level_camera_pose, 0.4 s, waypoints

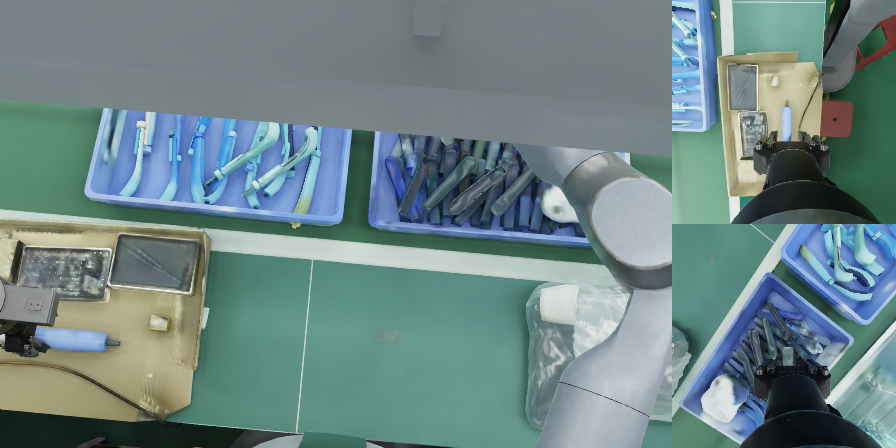R 204 1054 505, 3 100 1, -52 1 85, 25. L -443 1028 161, -4 100 0, -8 0 -100, 48. Camera 1154, 0 95 31, 100 0 0
R551764376503600501448501585025 L389757290496600500492500400048

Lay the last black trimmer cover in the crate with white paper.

R554777382504600501455500589000 L389757290496600500493500400049
